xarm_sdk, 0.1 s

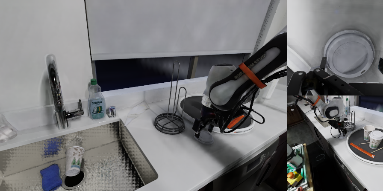R 522 66 20, 1 0 -100, -11 99 0, 84. Camera 135 556 462, 84 -36 -41, -37 -93 4
arm.set_servo_cartesian([521.7, 65.7, 20.3, -179.9, 0.4, -173.5])
arm.set_gripper_position(850)

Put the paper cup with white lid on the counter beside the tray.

arm.set_servo_cartesian([518.3, 64.4, 80.5, -180.0, -0.3, -173.4])
